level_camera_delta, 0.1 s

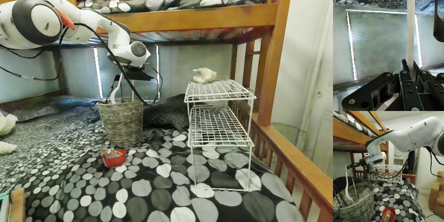R -214 68 1125, -27 31 91, -96 -12 -24, 9. Camera 499, 0 30 96, 100 2 0

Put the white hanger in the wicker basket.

R506515517494506499491
